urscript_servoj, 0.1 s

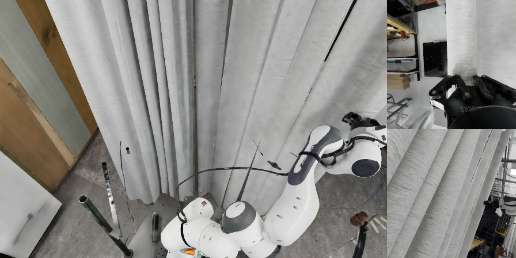R joints 70 -43 -88 -88 1 156 -45, 624 -479 692, 97 -4 -25, 4 100 0, 28. Camera -253 -155 1437, 54 27 -80, 45 -90 0
servoj([1.2301, -0.7568, -1.5315, -1.5364, 0.0121, 2.7197, -0.7780])
rq_move(174)

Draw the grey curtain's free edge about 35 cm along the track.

servoj([1.2241, -0.7533, -1.5312, -1.5373, 0.0050, 2.7111, -0.7701])
rq_move(59)
